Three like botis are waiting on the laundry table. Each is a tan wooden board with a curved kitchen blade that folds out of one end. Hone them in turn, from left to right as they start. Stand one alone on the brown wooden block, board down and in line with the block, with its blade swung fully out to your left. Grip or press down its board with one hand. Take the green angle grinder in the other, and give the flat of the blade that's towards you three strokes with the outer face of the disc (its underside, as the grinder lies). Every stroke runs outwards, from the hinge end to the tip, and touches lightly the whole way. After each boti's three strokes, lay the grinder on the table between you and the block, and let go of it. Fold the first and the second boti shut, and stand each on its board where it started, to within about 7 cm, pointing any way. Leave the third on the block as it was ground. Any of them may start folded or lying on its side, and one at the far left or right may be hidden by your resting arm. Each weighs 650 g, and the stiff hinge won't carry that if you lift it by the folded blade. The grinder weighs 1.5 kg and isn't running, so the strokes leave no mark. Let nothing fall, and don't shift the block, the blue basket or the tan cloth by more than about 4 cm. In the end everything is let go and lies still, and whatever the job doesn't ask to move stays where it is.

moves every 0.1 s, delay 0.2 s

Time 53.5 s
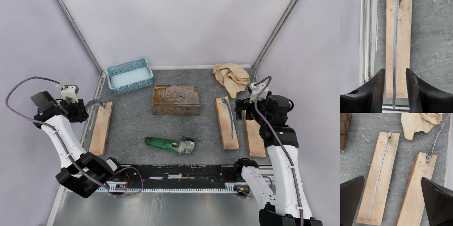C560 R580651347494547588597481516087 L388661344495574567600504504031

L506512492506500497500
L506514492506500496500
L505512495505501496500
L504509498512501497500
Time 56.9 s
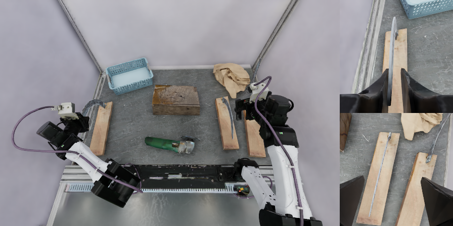C560 R580651347494547588597481516087 L389663342494532594600500506015

L500498501500500501492
hold
L500498501
L499498501
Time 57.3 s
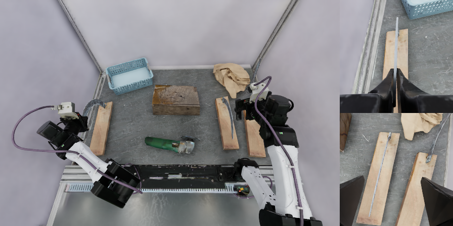C560 R580651347494547588597481516087 L389663343493532594600500507003

L497491506498500503499
L494483511496499504499
L493481518489498502499
L491482522483497500499
L491482526481497499499
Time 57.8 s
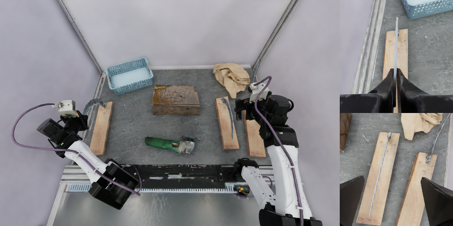C560 R580651347494547588597481516087 L389661345493537593600501507003

L492484526480497499499
L493487526480497499499
L493491526479498498499
L494495526479498498499
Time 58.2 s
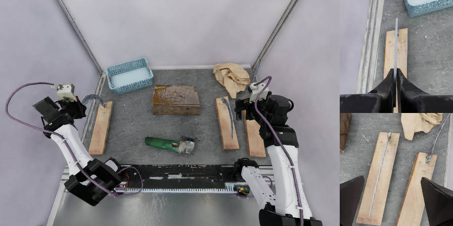C560 R580651347494547588597481516087 L388654355494554584600501506003

L495499525478498497499
L496501524477498497499
L496503524477499497499
L496505525478499497499
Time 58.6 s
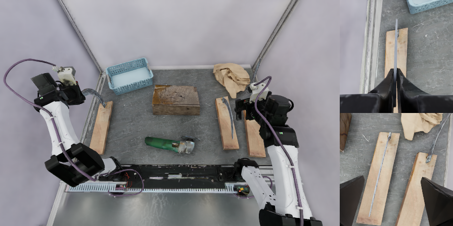C560 R580651347494547588597481516087 L388649366495568573600501506003

L497507525479499497499
L496507526484500498499
L495508525488500499499
L495508521492501499499
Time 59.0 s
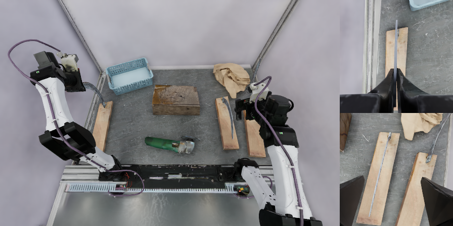C560 R580651347494547588597481516087 L387647376496580560600501506003

L495509517494501500499
L496509511495501500499
L497509506496500500499
L497509502497500500499
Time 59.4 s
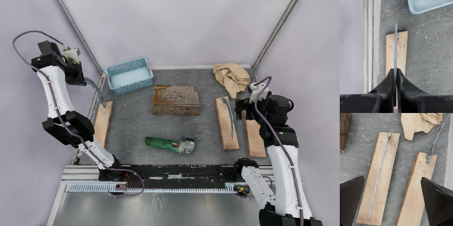C560 R580651347494547588597481516087 L386646383496583556600501505003

L497509501
L497509501497500500540
L497509502497500500540
L497508501498500500540
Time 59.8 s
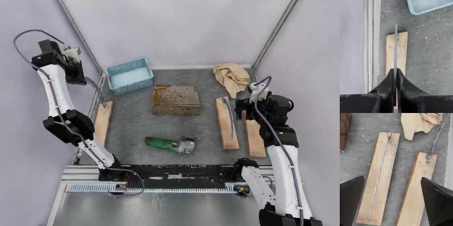C560 R580651347494547588597481516087 L386647383496583555600501505024

L498501499500500500513
L499494497502500501509
L499493496
L499493496
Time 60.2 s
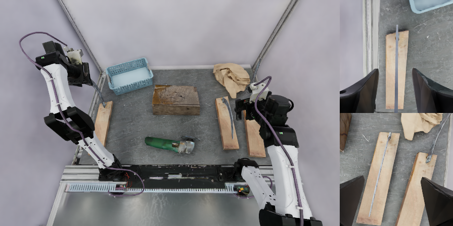C560 R580651347494547588597481516087 L386651384497585553600500505052

L500493496
L501492497
L502487487500500500500
L503483477497499499500
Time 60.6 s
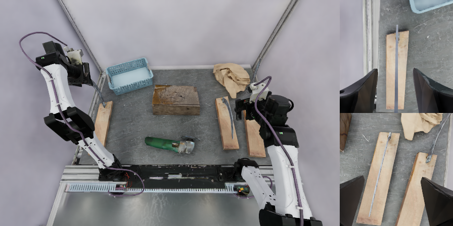C560 R580651347494547588597481516087 L386650384496585553600501505052

L503488479496499498500
L502491483496499498500
L501495489497499498500
L501498492497500499500
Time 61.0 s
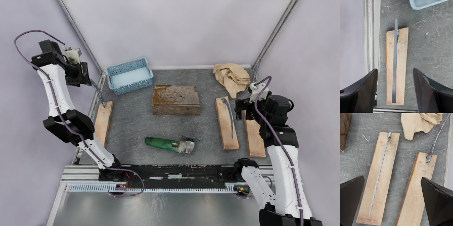C560 R580651347494547588597481516087 L387646380496585553600501505052

L500498494
L499499495
L499499496
L499501497
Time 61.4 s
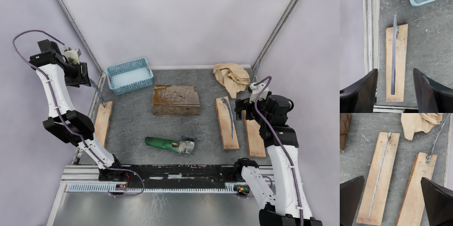C560 R580651347494547588597481516087 L387645379497585552600501505052

L499503499
L499503500
L499503501
L499503502
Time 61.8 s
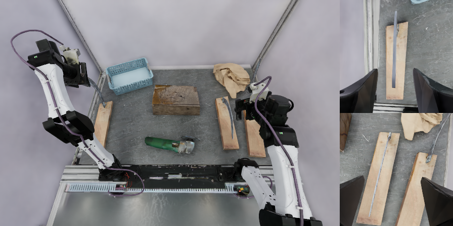C560 R580651347494547588597481516087 L387645378497586551600501505052

L499503502
L500503502
L499503502
L499503502
L499502502
L501513492504501504535
L503523482509502508535
L504524477511502510525
L501509481520503516500
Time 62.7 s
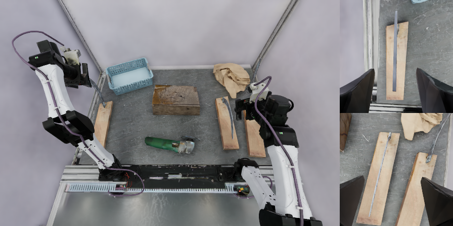C560 R580651347494547588597481516087 L388653374498588548600500504085

L495501492526503520500
L495507494523503518500
L493516501523503519500
L489521510525503521500
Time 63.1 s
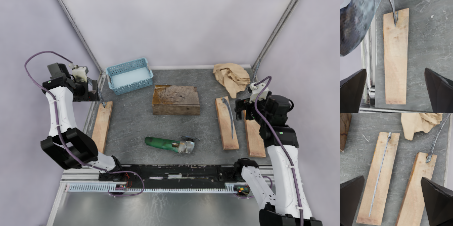C560 R580651347494547588597481516087 L392661363491581558600509502086

L491530511522502519500
L492529512519502517500
L492518516518502515500
L495518514515502513500
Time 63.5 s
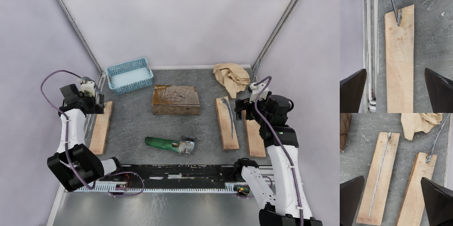C560 R580651347494547588597481516087 L391677361483570569598522501086

L499520509513502511500
L502520507511503509500
L503517506510503508500
L502512506508502506500
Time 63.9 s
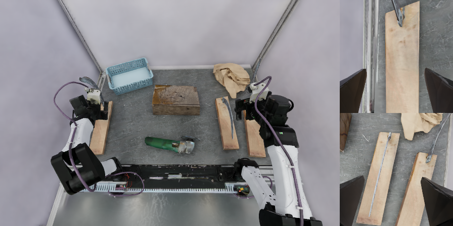C560 R580651347494547588597481516087 L391687360480566573596527501086

L502509507506502505500
L503509505504501503500
L503511503502501502500
L504511501
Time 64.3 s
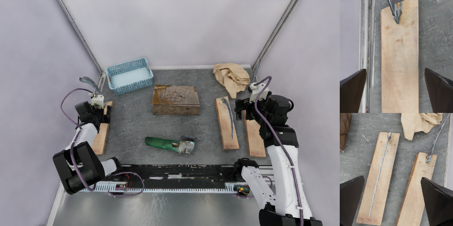C560 R580651347494547588597481516087 L391692361479562575595530501086

L504510501
L504509501501501501500
L504510501
L504510500500501501500
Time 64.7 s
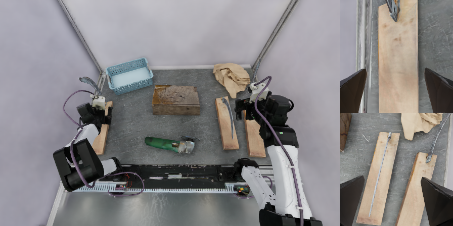C560 R580651347494547588597481516087 L391695360479563575595530501086

L505508500
L504505500
L504502501
L504502501
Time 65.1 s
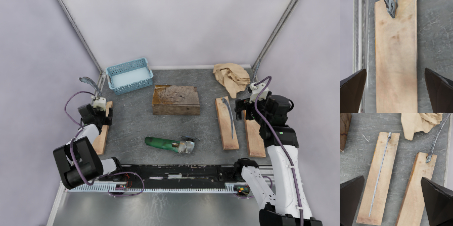C560 R580651347494547588597481516087 L391697360480564574596530501086

L504502501
L504502501
L504502501
hold
hold
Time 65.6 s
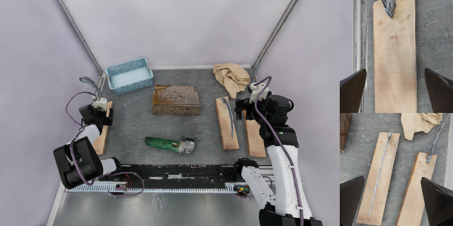C560 R580651347494547588597481516087 L392698360480563575595530500086

hold
hold
hold
hold
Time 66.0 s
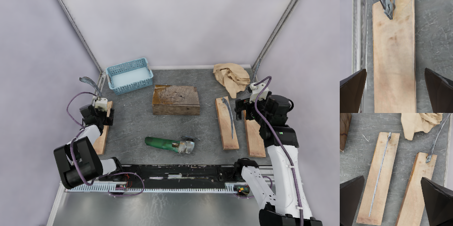C560 R580651347494547588597481516087 L392698360479562575595531500086

L499507501
L499515502
L496521501498500500500
L494525500496499499500
L489516501
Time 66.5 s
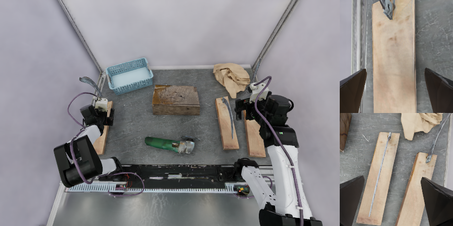C560 R580651347494547588597481516087 L392701360480564575595530500086

L485508502
L485502501500500498500
L486500501500500495500
L491501504500501488500
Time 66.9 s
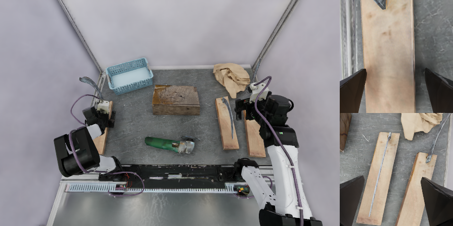C560 R580651347494547588597481516087 L390707359479567572596529500086

L494502506500501482500
L498505505500501480500
L499506504499500481500
L500506503499500484500
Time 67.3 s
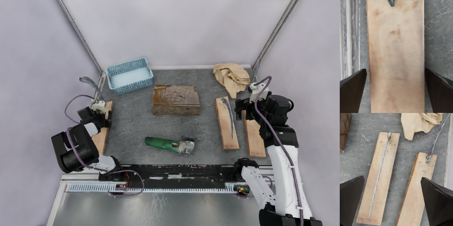C560 R580651347494547588597481516087 L388708360489569572598517499086

L500507502499499486500
L501509500498499486500
L501510498497498487500
L501509497497498489500
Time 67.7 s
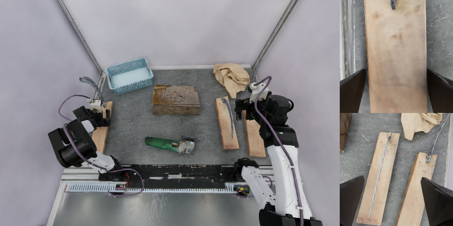C560 R580651347494547588597481516087 L387709362496569572600508499086

L501508495496498492500
L502507494496498493500
L502507494496498494500
L502507494496498494500
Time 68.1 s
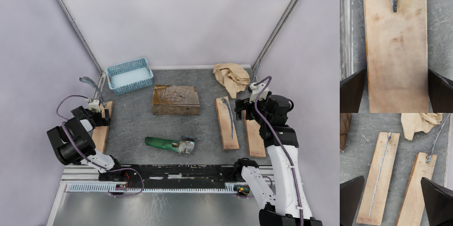C560 R580651347494547588597481516087 L387709363498569573600505499086

L502507494496498494500
L502507494496499495500
L502506494497499496500
L502505494497500498500
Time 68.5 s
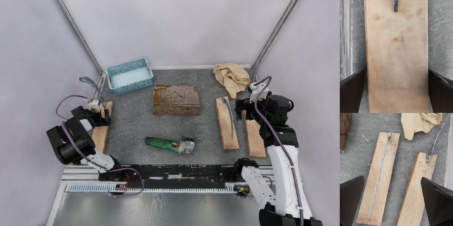C560 R580651347494547588597481516087 L387710363499570572600501500086

L502505494497500499500
L502505495
L502504495
L501504495
